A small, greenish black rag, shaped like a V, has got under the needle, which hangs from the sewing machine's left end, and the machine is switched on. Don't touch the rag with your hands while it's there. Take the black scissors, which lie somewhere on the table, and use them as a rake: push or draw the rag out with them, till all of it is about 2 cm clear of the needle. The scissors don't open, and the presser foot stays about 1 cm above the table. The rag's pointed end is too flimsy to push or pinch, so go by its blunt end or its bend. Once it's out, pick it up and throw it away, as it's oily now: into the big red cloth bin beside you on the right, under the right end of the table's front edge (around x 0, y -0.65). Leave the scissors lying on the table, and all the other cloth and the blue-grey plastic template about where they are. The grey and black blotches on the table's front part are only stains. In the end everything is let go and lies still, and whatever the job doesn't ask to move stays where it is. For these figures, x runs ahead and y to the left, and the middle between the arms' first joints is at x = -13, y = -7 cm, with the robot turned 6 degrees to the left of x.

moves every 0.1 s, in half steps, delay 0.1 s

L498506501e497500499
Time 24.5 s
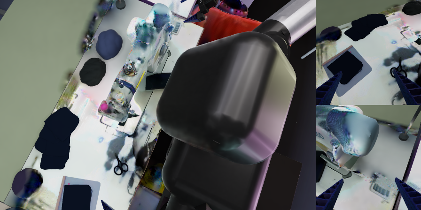C579 R525674395420560493489498599104e606594349 L433674181442558558572503569103e538623140

L491520504499498496500e488502496
L482540509498494494500e475502491
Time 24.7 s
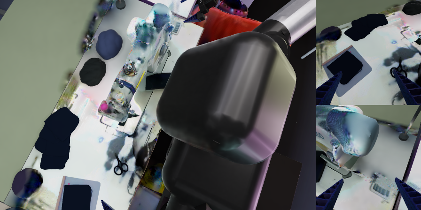C579 R525674395420560493489498599104e606594349 L433676182443559557572503570103e537623140

L476556516495494493500e467502487
L476570522494494491500e456502487
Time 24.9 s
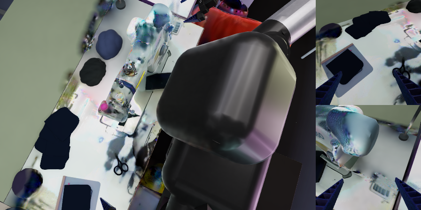C579 R525674395420560493489498599104e606594349 L430682183442561554570502572103e534624139

L475574529493494494500e449502485
L482578535492498497500e445498485
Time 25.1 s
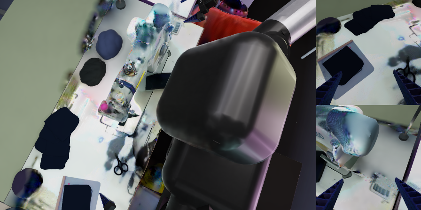C579 R525674395420560493489498599104e606594349 L427689185442564551568503574103e528624137

L489576543494502500500e439496487
L497572548494506502500e437494488
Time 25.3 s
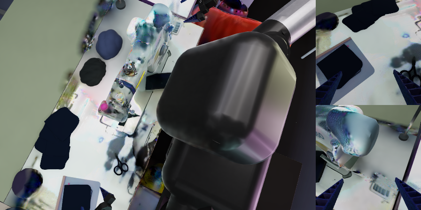C579 R525674395420560493489498599104e606594349 L425697189442565549568505573103e522623136

L510564554494512502500e436490491
L524556555497516503500e439486492
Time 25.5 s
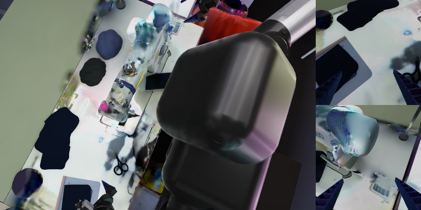C579 R525674395420560493489498599104e606594349 L425704195443565550570508571103e516622135

L539546556501520504500e442482495
L555540554505524502500e447478497
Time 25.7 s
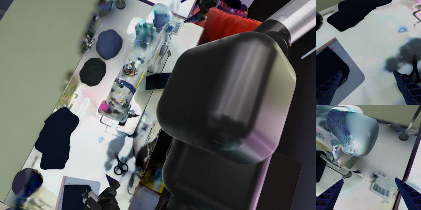C579 R525674395420560493489498599104e606594349 L429708201445564554575509565103e509620134

L566532547506526500500e452478499
L572526536505526496500e457476500
